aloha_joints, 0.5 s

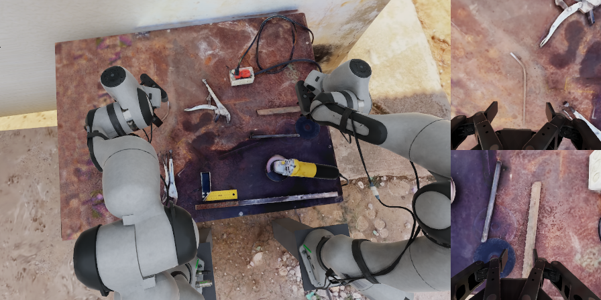R joints -45 28 42 -122 -12 141 -92, 576 -289 73, 1 20 -98, 100 8 3, 51. L joints -25 24 31 -113 -16 132 64, 609 335 115, -1 0 -100, -77 -64 0, 88. Camera 274 74 1086, 16 -2 -99, -13 -99 0
[-0.438, 0.427, 0.542, -1.964, -0.271, 2.308, 1.125, 0.99, -0.783, 0.482, 0.728, -2.122, -0.206, 2.468, -1.610, 0.57]

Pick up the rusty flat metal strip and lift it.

[-0.438, 0.427, 0.542, -1.964, -0.271, 2.308, 1.125, 1.00, -0.779, 0.558, 0.709, -2.032, -0.163, 2.424, -1.577, 0.57]
